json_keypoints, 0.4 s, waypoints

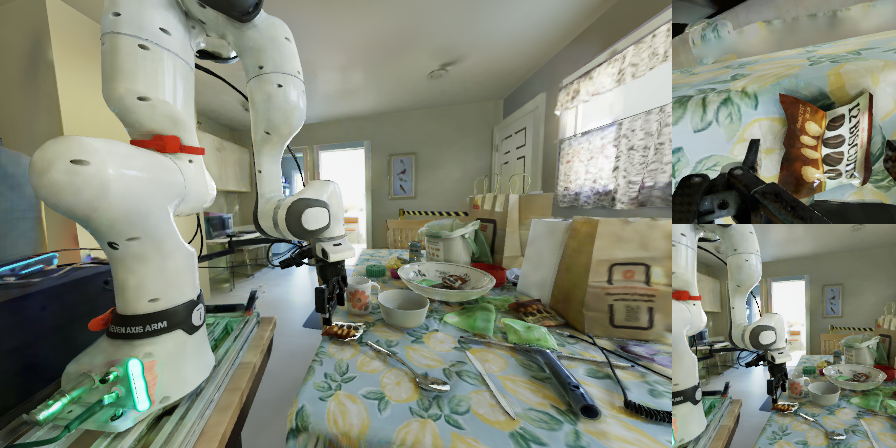R 299 167 61, 4 6 -100, 44 90 8, 88. Camera 278 -375 347, 6 99 -9, 100 -6 -3
{"arm": {"points": [293.8, 159.3, 180.8, 275.3, 118.7, 57.1, 322.4, 215.1, 65.2]}}

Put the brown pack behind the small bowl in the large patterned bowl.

{"arm": {"points": [292.5, 165.0, 125.4, 273.4, 126.1, 1.3, 320.4, 222.5, 10.5]}}
